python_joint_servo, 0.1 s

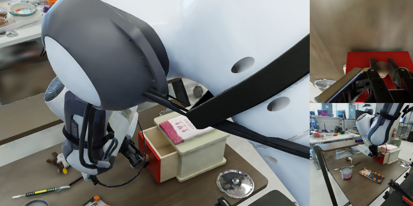R joints 27 50 -23 -107 -24 144 126, 591 -41 55, -3 -52 -86, 100 -5 0, 25. Camera 23 259 732, 68 -41 -60, -51 -86 0
arm.servo_j([0.463, 0.869, -0.398, -1.871, -0.427, 2.521, 2.191])
arm.gripper.move(0.025)

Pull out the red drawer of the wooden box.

arm.servo_j([0.471, 0.885, -0.393, -1.837, -0.414, 2.484, 2.204])
arm.gripper.move(0.000)
